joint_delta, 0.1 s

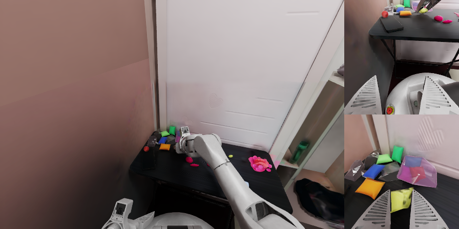R joints -54 1 -21 -93 21 -61 -23, 529 -28 33, 71 13 -70, 18 -98 1, 52. L joints 122 8 4 -141 1 44 -4, 188 168 -22, 69 -15 -71, -21 -98 0, 119. Base. Camera -121 24 645, 86 0 -50, -1 -100 0

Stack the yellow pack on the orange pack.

R505506509469506461489496 B500500500
